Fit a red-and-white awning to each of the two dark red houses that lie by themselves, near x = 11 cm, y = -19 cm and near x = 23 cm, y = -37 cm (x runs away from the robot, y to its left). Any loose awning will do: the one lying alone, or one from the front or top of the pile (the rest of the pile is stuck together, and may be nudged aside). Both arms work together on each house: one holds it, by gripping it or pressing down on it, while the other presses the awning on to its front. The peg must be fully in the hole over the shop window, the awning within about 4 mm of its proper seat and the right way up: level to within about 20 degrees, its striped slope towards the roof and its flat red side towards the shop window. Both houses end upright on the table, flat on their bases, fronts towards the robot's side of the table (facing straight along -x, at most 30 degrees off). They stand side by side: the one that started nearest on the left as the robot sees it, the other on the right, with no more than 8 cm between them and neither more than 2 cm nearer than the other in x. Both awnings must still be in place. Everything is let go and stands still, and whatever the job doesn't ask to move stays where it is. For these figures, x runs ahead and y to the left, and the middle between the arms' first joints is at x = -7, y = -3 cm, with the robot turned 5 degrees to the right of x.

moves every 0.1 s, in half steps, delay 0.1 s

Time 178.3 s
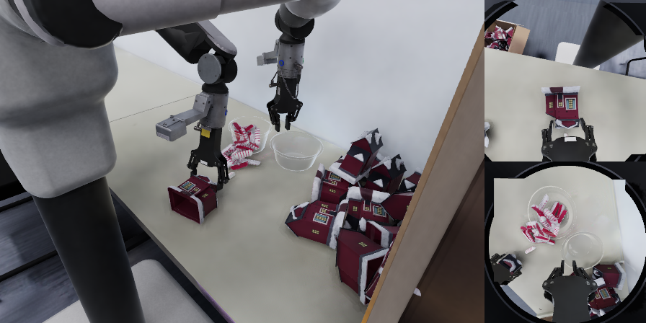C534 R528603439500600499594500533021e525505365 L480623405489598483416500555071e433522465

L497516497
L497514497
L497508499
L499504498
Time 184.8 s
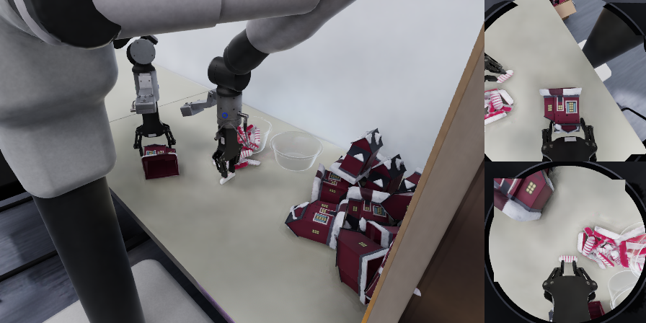C534 R493627420500600499564500577021e525510366 L442626441504598480403500476070e375520485

R501508502
R501508502
R501508502
R501508502
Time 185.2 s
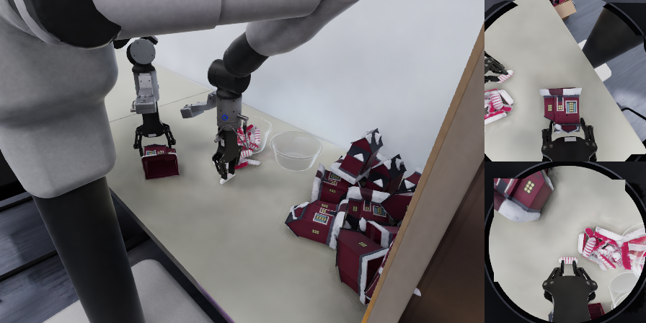C534 R493628420500600500564500577021e525511366 L442626441504598480403500476070e375520485

R501510502
R500500500
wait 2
R500498500
R502496499
R502496499
R502500499 L499500498484500497500
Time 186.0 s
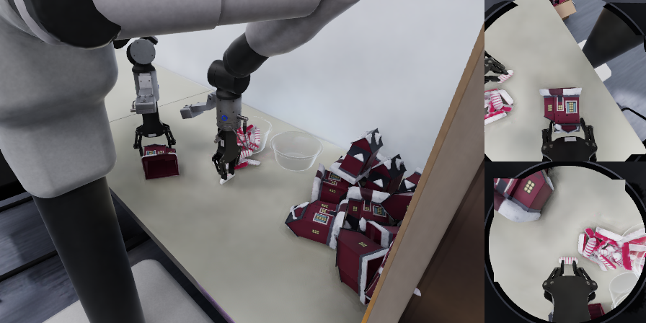C534 R493628420501600500564500577021e525511366 L442626441504598480403500476070e374520485

R501504497 L501500497468500493500
R507504496 L501500508463496491500
R510502493 L501500508463496491500
R515502489 L498500507464498493500
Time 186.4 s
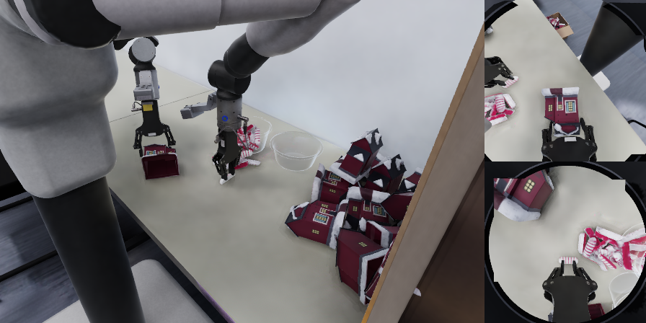C534 R493628420500600500563500577021e525511365 L442626439510589456403500477070e370521484

R517502486 L500500506464498493500
R518502484 L502502506463498491500
R518502484 L500504506463498491500
R515496487e508504481 L499502504464498493500
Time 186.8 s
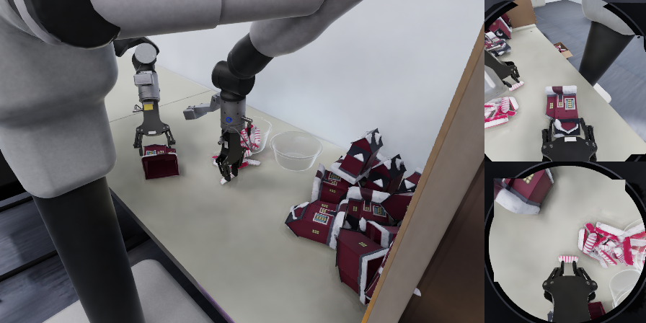C534 R496628417501600500563500577021e526511363 L442625439516573434403500477070e370525483

R508488491e507502481 L499502504464500493500
R499484498 L501504504466500492500
R498482501 L501506504471500495500e522544491
R499482504 L501504502478500497500
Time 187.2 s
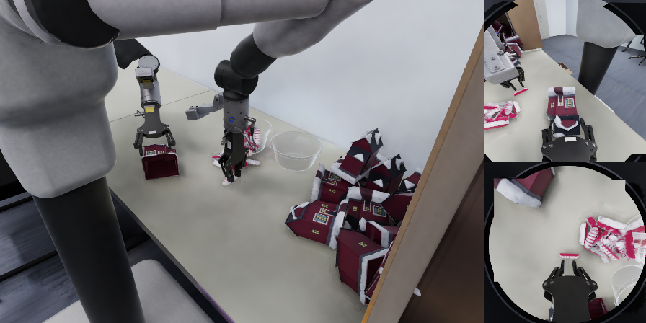C534 R497626416501600499563500577021e527510361 L442625439519554418403499477070e374532482

R498484507 L503502501479498494500
R496486508 L501502502479500494500
R494486506 L501504502480500496500
R494488506 L503502501484500497500
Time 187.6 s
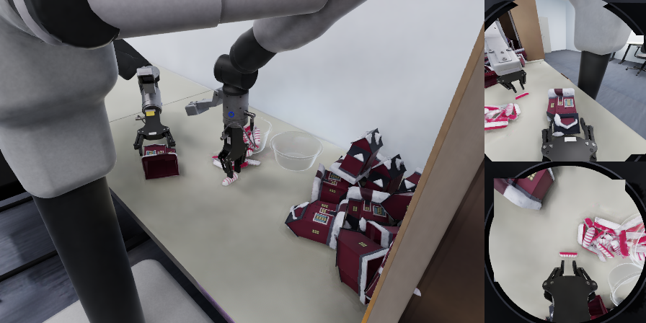C534 R496624417501600500564500577021e527509361 L442624439521540411403500477070e378538480

R497492505 L500502500493500498500
R499496503 Le511496503
Le509494503
hold
